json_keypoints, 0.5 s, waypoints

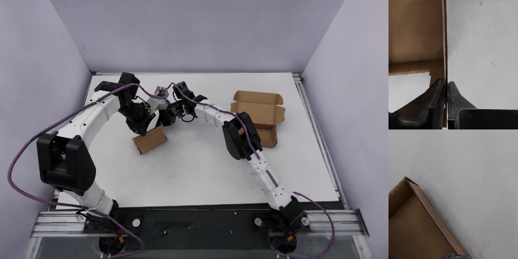R 407 174 49, -12 90 -41, 90 -7 -43, 0. L 311 205 143, 9 -36 -93, -82 -55 13, 1. Camera -110 9 862, 51 0 -86, 0 -100 0
{"right": {"points": [422.1, 65.9, 98.4, 398.4, 175.1, 53.7, 416.4, 173.7, 45.1]}, "left": {"points": [300.4, 248.4, 254.3, 302.5, 199.1, 144.4, 320.0, 210.8, 141.6]}}

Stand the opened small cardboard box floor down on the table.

{"right": {"points": [422.5, 63.2, 85.7, 400.3, 172.2, 39.7, 418.2, 170.4, 31.1]}, "left": {"points": [279.4, 234.8, 256.2, 295.0, 194.0, 143.9, 311.6, 205.1, 144.0]}}
